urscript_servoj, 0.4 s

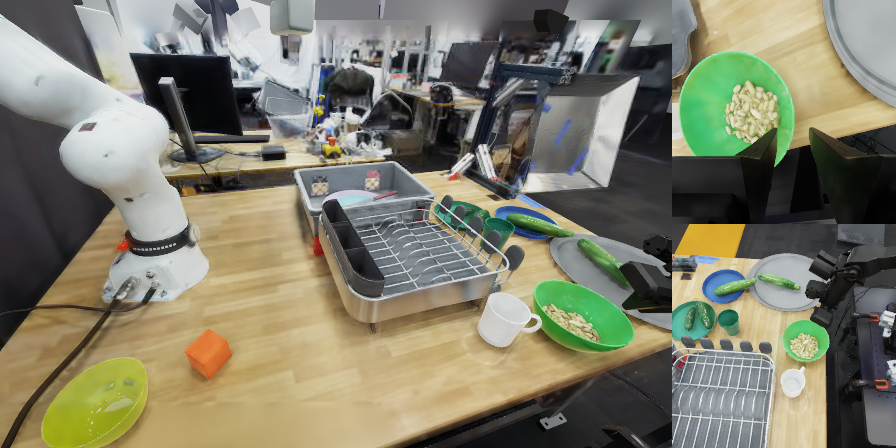R joints -22 80 48 -43 -12 0, 266 -66 97, 31 11 -95, -31 -93 -21, 29. Camera 113 576 493, 79 -25 -56, -29 -96 2
servoj([-0.3771, 1.4010, 0.8292, -0.7478, -0.2166, -0.0017])
rq_move(168)

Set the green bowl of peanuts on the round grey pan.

servoj([-0.3562, 1.4776, 0.7860, -0.6264, -0.2114, 0.0231])
